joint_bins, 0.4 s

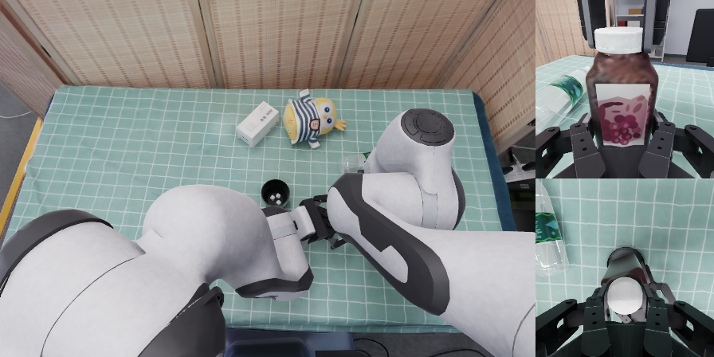R joints -7 -7 9 -149 1 142 48, 432 -240 168, 0 -1 -100, -100 5 0, 36. L joints -29 35 -10 -127 -142 124 128, 431 -235 75, 31 -91 -27, -95 -32 0, 56. Camera 205 -24 865, 38 0 -92, -2 -100 -1

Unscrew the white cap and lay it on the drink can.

137 128 119 128 126 128 2 0 128 128 127 128 128 128 128 49
